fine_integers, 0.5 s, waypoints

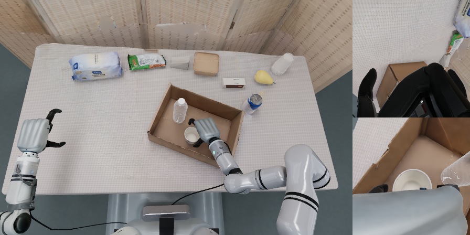R 384 -106 82, -10 49 -86, 98 20 0, 90, tips -3 83 136, -10 158 142, -18 80 87, -32 84 75, -49 86 65. L 358 386 230, 42 -54 -73, 89 10 44, 103, tips 26 68 140, 39 159 143, 31 82 79, 47 86 69, 60 82 57. Camera 148 4 969, 33 -4 -94, 2 -100 4
38422,-10616,8184,-17012,-20920,-4637,9042,-348,8260,13591,-1021,15774,14192,-1808,8013,8707,-3241,8395,7531,-4913,8615,6493,35784,38559,22994,17258,16607,-1024,10299,2581,6791,13968,3870,15858,14288,3107,8207,7887,4719,8586,6889,5983,8167,5747

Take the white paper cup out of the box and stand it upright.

38466,-10604,8161,-17060,-20974,-4563,5926,-150,9431,12568,-1275,14057,14341,-1807,8013,8707,-3241,8395,7531,-4913,8615,6493,35784,38559,22994,17258,16607,-1024,10300,2581,6791,13968,3870,15859,14288,3107,8207,7886,4719,8586,6889,5983,8167,5747
